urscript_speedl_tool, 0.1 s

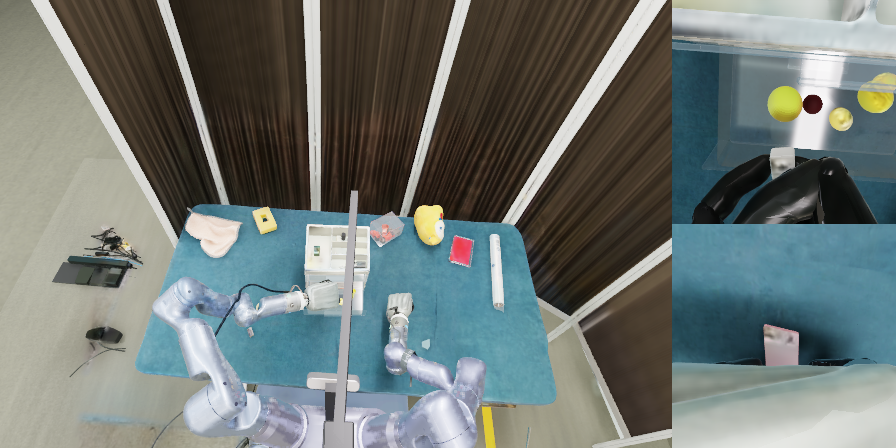R 250 1344 546, 0 100 -1, 3 1 100, 38, tips -6 96 113, -20 129 138, -23 80 86, -37 79 75, -49 78 59. L -11 1203 545, 1 99 13, 100 -2 7, 12, tips 21 94 104, 44 111 130, 40 80 83, 47 80 63, 64 78 56. Camera 1352, 2 82 57, 100 -2 0

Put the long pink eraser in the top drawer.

speedl(in_tool([0.008, -0.008, 0.017, 0.03, 0.05, -0.01]), a=5) # right
rq_move(232) # right
set_thumb([0.011, 0.016, -0.038]) # right
set_index([0.002, -0.068, -0.019]) # right
set_middle([0.000, 0.000, 0.000]) # right
set_ring([0.000, 0.000, 0.000]) # right
set_little([0.000, 0.000, 0.000]) # right
speedl(in_tool([0.015, 0.086, 0.077, -0.03, 0.01, 0.04]), a=5) # left
rq_move(250) # left
set_thumb([0.000, 0.000, 0.000]) # left
set_index([0.000, 0.000, 0.000]) # left
set_middle([0.000, 0.000, 0.000]) # left
set_ring([0.000, 0.000, 0.000]) # left
set_little([0.000, 0.000, 0.000]) # left
